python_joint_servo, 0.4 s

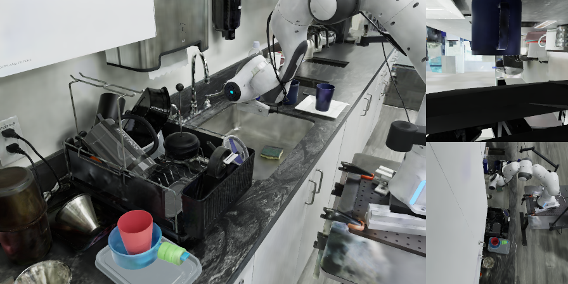R joints -7 50 -14 -98 -88 115 146, 569 -435 280, -8 -97 -22, 100 -9 1, 41. Camera 159 918 776, 39 -78 -49, -89 -45 1
arm.servo_j([-0.126, 0.869, -0.243, -1.714, -1.529, 2.012, 2.547])
arm.gripper.move(0.041)

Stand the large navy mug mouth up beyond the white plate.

arm.servo_j([-0.146, 0.852, -0.230, -1.727, -1.509, 2.039, 2.519])
arm.gripper.move(0.040)
